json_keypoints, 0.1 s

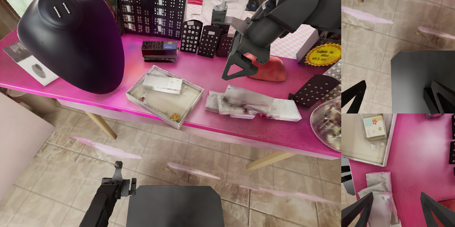R 515 -122 106, 11 30 -95, 94 -35 0, 73. L 284 250 -398, 27 0 -96, -1 -100 0, 99. Base. Camera 217 26 381, 50 0 -87, 0 -100 0
{"right": {"points": [501.9, -158.3, 219.9, 471.2, -106.3, 106.3, 558.4, -138.3, 106.0]}, "left": {"points": [252.0, 250.1, -282.7, 283.3, 190.4, -398.6, 284.6, 309.8, -398.2]}, "base": [0.0, 0.0, 0.000]}

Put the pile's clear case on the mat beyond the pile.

{"right": {"points": [471.3, -183.9, 219.7, 441.9, -129.8, 106.4, 529.2, -164.8, 106.1]}, "left": {"points": [251.8, 250.0, -282.8, 283.3, 190.4, -398.6, 284.5, 309.8, -398.1]}, "base": [0.0, 0.0, -0.001]}
